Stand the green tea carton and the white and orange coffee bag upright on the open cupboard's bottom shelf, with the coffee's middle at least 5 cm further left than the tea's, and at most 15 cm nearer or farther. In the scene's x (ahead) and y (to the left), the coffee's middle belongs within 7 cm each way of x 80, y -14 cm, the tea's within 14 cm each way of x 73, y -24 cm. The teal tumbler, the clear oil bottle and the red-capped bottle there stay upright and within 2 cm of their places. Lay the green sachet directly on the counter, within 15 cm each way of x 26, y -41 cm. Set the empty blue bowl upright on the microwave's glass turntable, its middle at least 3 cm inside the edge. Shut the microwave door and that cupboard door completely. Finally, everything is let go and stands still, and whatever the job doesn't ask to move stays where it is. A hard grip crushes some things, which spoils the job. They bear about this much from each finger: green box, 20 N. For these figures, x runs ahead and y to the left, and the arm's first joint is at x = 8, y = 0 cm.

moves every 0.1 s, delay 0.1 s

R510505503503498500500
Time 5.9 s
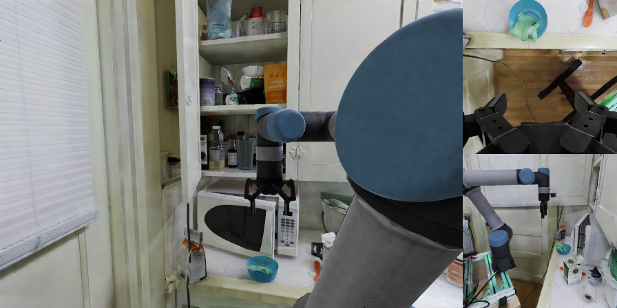C506 R529563411502600499598498482085

R519509507506497501500
R538518513512493501500
R548523517515492501500
R559528519518490501500
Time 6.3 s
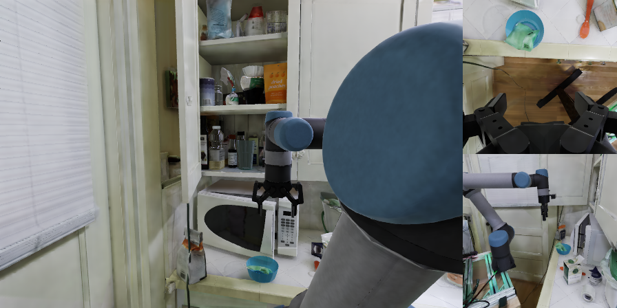C506 R537567414501600509599500487085

R561529520519490502500
R563530521519489502500
R563530521519489502500
R562530521519489501500
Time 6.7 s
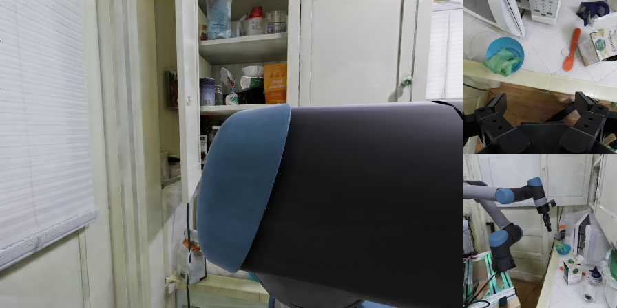C506 R559577422496595532600504501085

R562530521520489501500
R562530521520489502500
R562530521519489502500
R559529520518489502500
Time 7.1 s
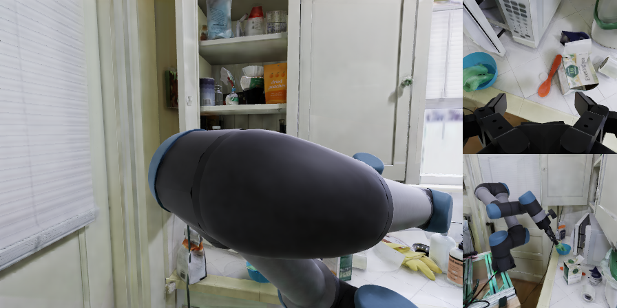C506 R582587429489584553599503516085

R555528519517490502500
R543522514514492502500
R531517510510494502500
R514509504505497501500
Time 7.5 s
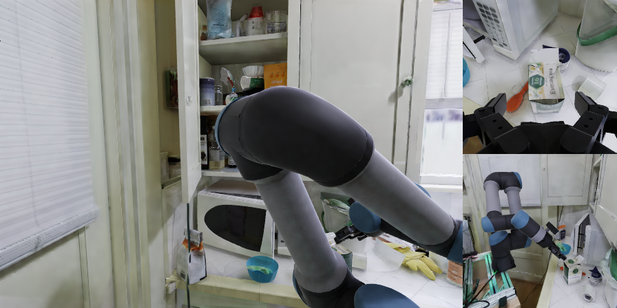C506 R600595436481572567596500528085

R505505501
hold
R499502500
R499502500
hold
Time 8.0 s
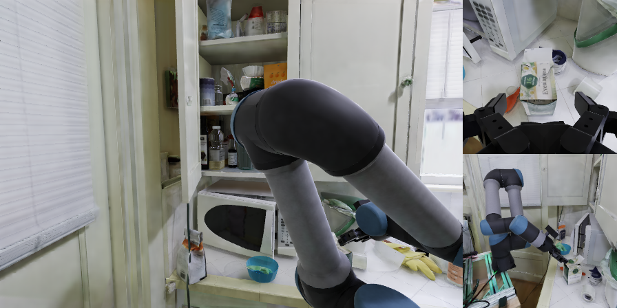C506 R603597437479569569596500529085

hold
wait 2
R498510506501500500500
R496520513502499501500
R493531520503498501500
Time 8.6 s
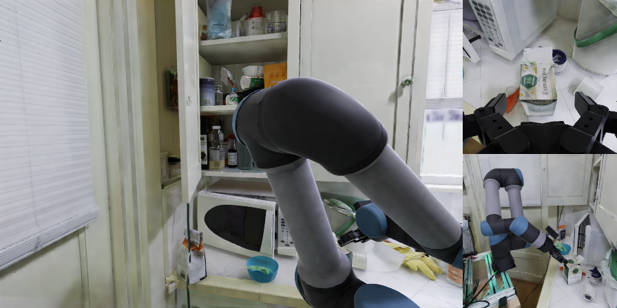C506 R603598438479569569596500529085

R493534523504497502500
R492532521503498501500
R493527518502499501500
R494521515501500501500
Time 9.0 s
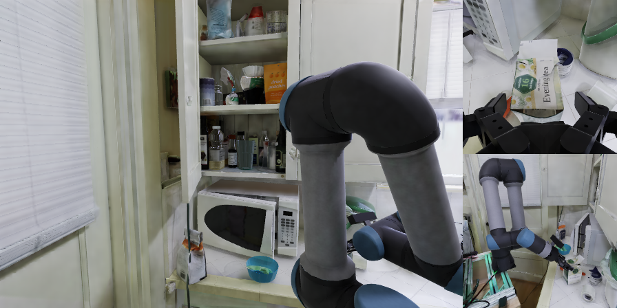C506 R600611446476566572595499532085

R494520514
R496512508
R498506504
R500500500501500500477
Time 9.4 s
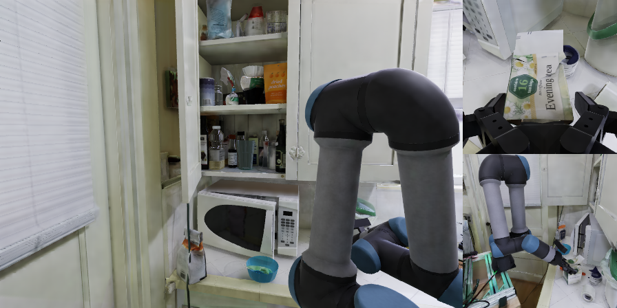C506 R599616449476565572595500532085

R500501501501500500477
R500500501501500500478
R500500501500499500494
hold
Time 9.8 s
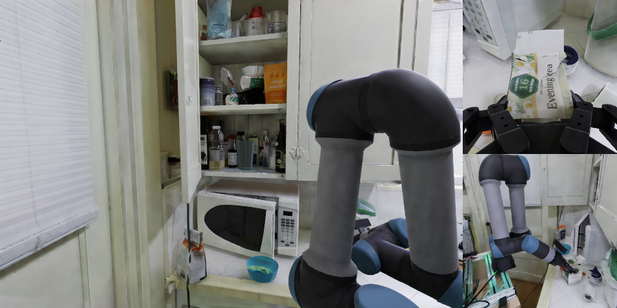C506 R599616449476564573595500532062

hold
R499486498
R497472495
R496458493
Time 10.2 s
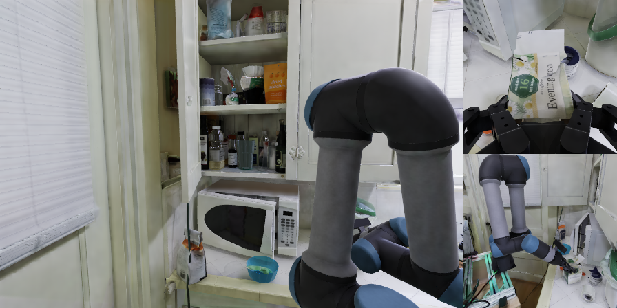C506 R598612449475564572595501532062

R496456492
R499470495
R501486498
R502499500
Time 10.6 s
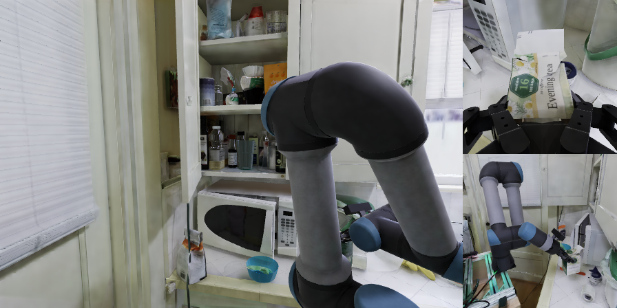C506 R597601446475564572595500532062

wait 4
R495488501500502500500
R490478501500504500500
R480457502500508500500
R475447502500510500500
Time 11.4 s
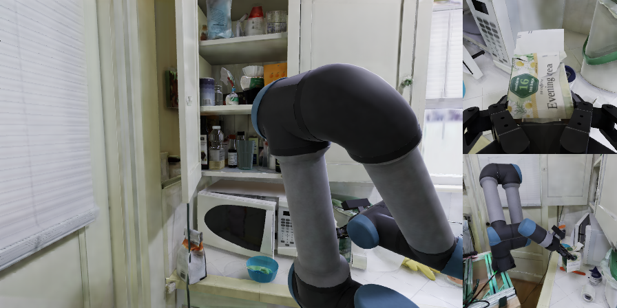C506 R595596447477564573596500529062

R467436504500511499500
R464435504500511499500
R460435505500511500500
R458437505500511500500
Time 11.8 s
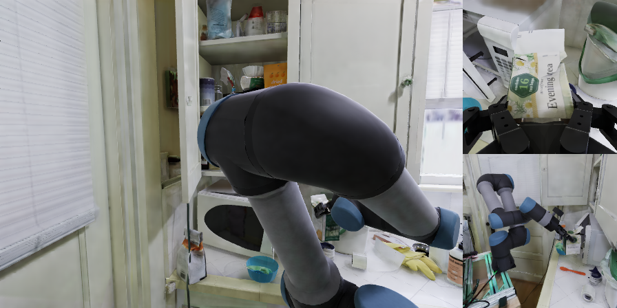C506 R584574448488564576599499516062

R455440506500510500500
R452440507500509500500
R450442508500508500500
R448444508500507500500
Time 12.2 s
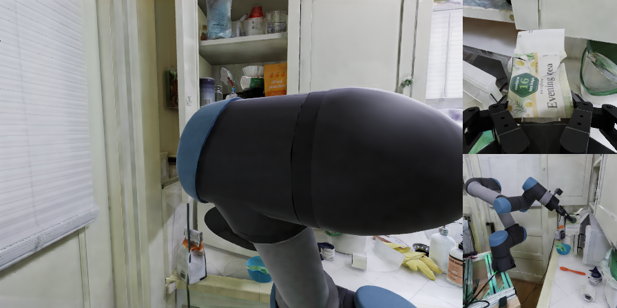C506 R568552450498564577600500503062

R447448512500507500500
R446450517500507500500
R447456528500507500500
R448461536500506500500
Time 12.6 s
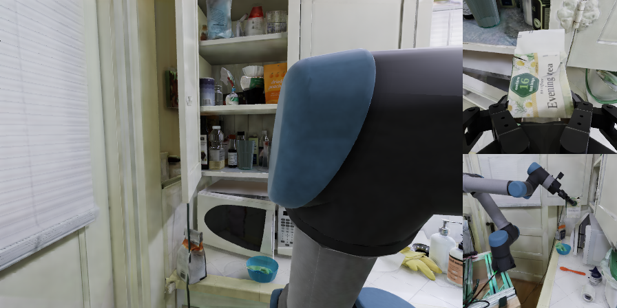C506 R547531457506564577600500493062

R453472545500505500500
R457478549500504500500
R468488542
R476491533499502500500
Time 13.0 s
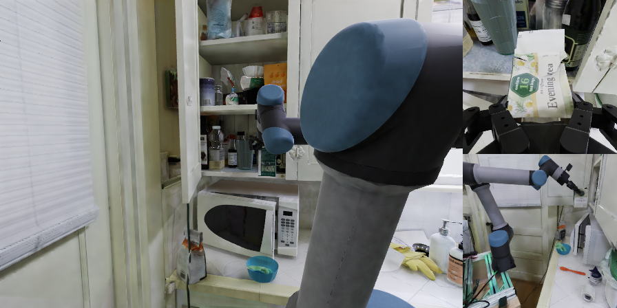C506 R533522471509564576599500488062

R488497516
R494499507
R499502500
hold
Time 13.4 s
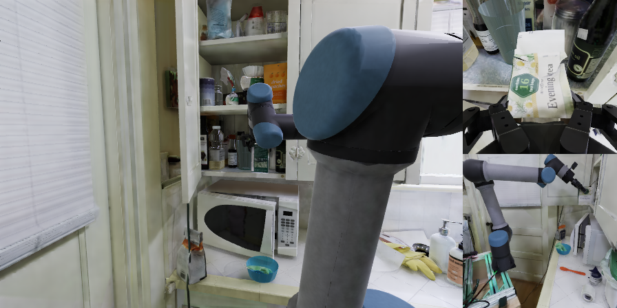C506 R529521477511564576599500487062

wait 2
R501502511
R503503522
R506504538
R509504544
R509504545
